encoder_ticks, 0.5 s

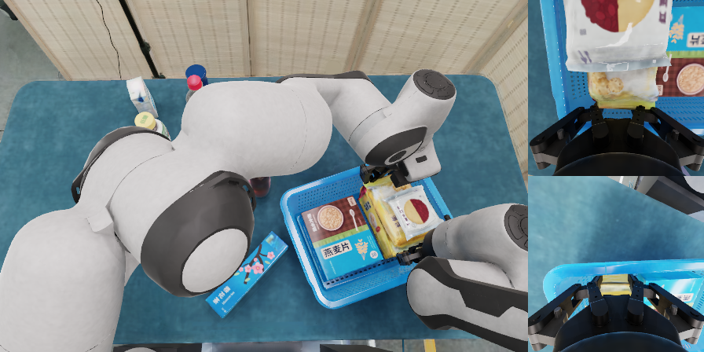R joints 24 -13 -57 -176 -31 169 113, 277 -341 69, 8 6 -99, -33 94 3, 51. L joints -24 49 -30 -87 22 127 55, 452 -284 71, -9 -4 -100, -34 94 0, 51. Camera 130 -14 851, 38 1 -92, 2 -100 0
2317,1901,1394,45,1697,3975,3331,51,1776,2607,1702,1059,2298,3498,2679,51

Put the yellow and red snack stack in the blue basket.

2319,1841,1308,52,1455,3900,3482,51,1759,2597,1716,1048,2315,3504,2666,51
